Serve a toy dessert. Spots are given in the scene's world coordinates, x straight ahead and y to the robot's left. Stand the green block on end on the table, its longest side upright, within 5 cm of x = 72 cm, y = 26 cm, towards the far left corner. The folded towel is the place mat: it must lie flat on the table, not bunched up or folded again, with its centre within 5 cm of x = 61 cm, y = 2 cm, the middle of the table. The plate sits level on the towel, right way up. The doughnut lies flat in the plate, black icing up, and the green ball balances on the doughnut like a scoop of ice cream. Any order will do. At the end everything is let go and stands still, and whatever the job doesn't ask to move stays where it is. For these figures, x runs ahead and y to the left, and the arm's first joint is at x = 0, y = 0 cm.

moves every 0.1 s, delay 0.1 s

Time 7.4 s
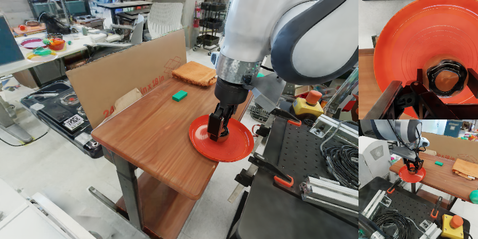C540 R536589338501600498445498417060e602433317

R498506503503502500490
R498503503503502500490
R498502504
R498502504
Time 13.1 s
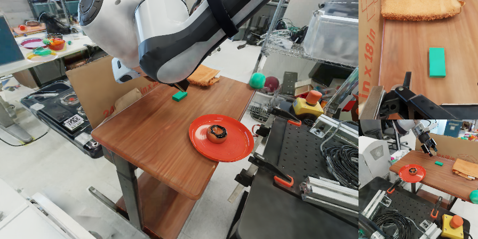C540 R503577382540571559584499445087e575467316

hold
hold
hold
hold
R502511503500502501468
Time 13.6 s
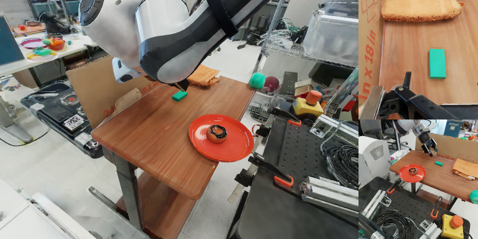C540 R503577382540570559583499445087e575467316

R505520506500504501468
R507528510500504501471
R507532514500504501481
R506530515499503501491
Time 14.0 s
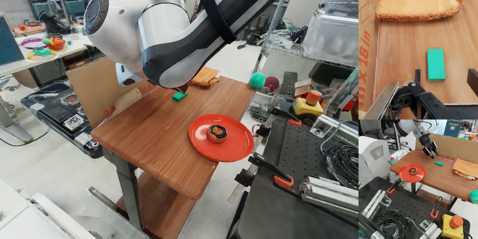C540 R505581384542570558582499442060e575469317

R505526516
R505522515
R504519514
R502513510
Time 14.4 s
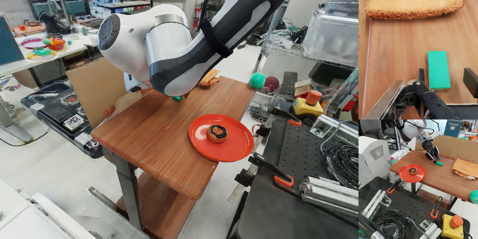C540 R509589388543570557581499441055e574473319

R499508506
R497504503
R496502501
R496502501
